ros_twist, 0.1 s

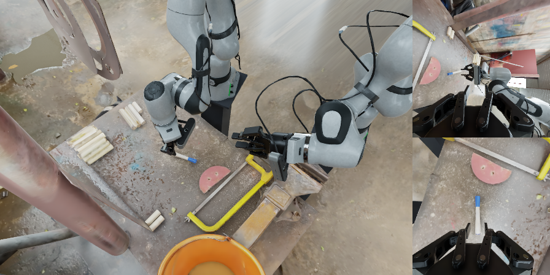R 401 -308 63, -1 11 -99, 100 6 0, 41. L 399 -59 307, 9 -94 -34, 2 -34 94, 44. Camera 876 62 1100, -47 -23 -85, -44 90 0

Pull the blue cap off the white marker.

right_twist: {linear: {x: 0.000, y: -0.007, z: 0.213}, angular: {x: -0.03, y: 0.00, z: 0.00}}
right_gripper: {position: 0.040}
left_twist: {linear: {x: -0.003, y: -0.003, z: 0.002}, angular: {x: 0.00, y: 0.00, z: 0.00}}
left_gripper: {position: 0.044}
